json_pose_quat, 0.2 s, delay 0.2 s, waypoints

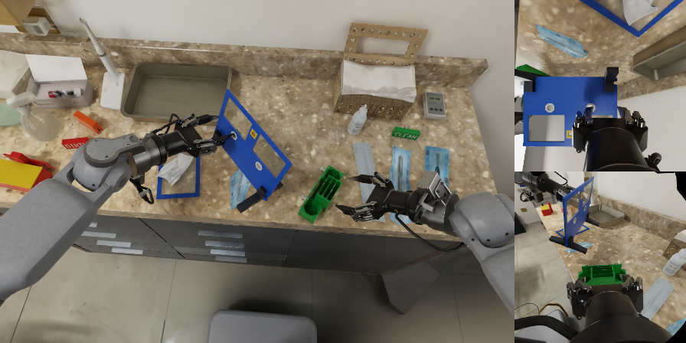R 481 -165 102, 38 66 -65, 87 -50 1, 84. L 602 142 174, 64 -66 -39, 74 67 8, 59. Camera 176 24 821, 43 3 -90, 8 -100 0
{"right": {"position": [0.481, -0.165, 0.102], "rotation": [0.208, -0.785, -0.457, -0.363], "gripper": 0.084}, "left": {"position": [0.602, 0.142, 0.174], "rotation": [0.516, 0.359, 0.753, -0.195], "gripper": 0.059}}

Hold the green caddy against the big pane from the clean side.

{"right": {"position": [0.480, -0.173, 0.092], "rotation": [0.209, -0.785, -0.452, -0.367]}, "left": {"position": [0.614, 0.123, 0.166], "rotation": [0.514, 0.390, 0.726, -0.240], "gripper": 0.018}}
